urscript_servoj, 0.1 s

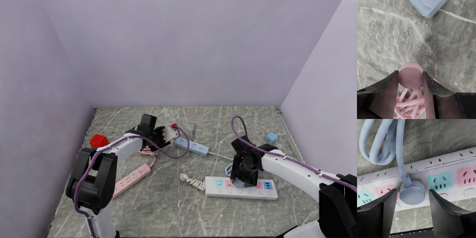R joints 23 89 55 -47 9 41, 247 -202 49, 21 -7 -98, -33 -95 0, 49. L joints -16 108 71 -16 14 53, 443 157 62, 49 -40 -77, -86 -36 -37, 36. Camera -74 60 823, 66 0 -75, 0 -100 0
servoj([0.3990, 1.5524, 0.9644, -0.8185, 0.1513, 0.7220]) # right
rq_move(113) # right
servoj([-0.2854, 1.8873, 1.2444, -0.2863, 0.2476, 0.9198]) # left
rq_move(152) # left

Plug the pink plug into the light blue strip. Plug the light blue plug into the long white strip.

servoj([0.3467, 1.5308, 1.0991, -0.9575, 0.1982, 0.7329]) # right
rq_move(110) # right
servoj([-0.3583, 1.9947, 1.5723, -0.5898, 0.1979, 0.7003]) # left
rq_move(255) # left
